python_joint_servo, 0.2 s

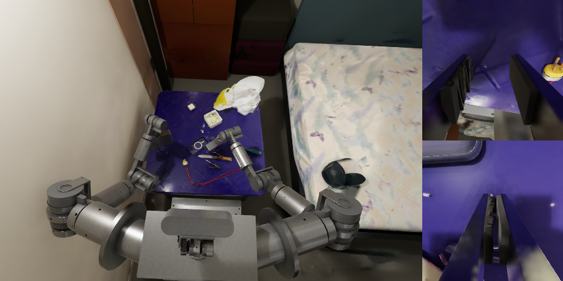R joints 139 -103 -85 -34 -16 72 -12, 533 -34 15, 19 15 -97, 61 -79 0, 4. L joints 47 96 -84 -69 -7 127 -51, 437 293 103, -29 -11 -95, 35 -94 0, 30. Camera -28 -27 1398, 40 1 -92, 5 -100 1
right.servo_j([2.424, -1.789, -1.484, -0.589, -0.273, 1.260, -0.217])
right.gripper.move(0.004)
left.servo_j([0.829, 1.681, -1.473, -1.203, -0.129, 2.221, -0.886])
left.gripper.move(0.030)

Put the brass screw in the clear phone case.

right.servo_j([2.422, -1.795, -1.486, -0.628, -0.274, 1.298, -0.222])
right.gripper.move(0.000)
